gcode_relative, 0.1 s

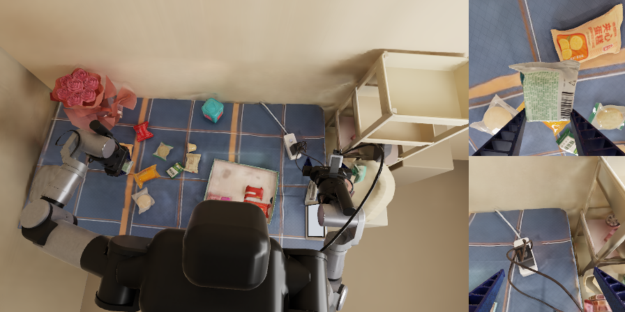R 392 -352 231, 83 0 -55, 1 -100 0, 103. L 340 423 100, 0 0 -100, 98 -22 0, 51. Camera 73 -32 1234, 29 1 -96, 7 -100 1

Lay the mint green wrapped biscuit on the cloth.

T2 G91 G1 X-12.0 Y25.3 Z-1.7 A0.0 B-0.1 C-2.3 S48.8
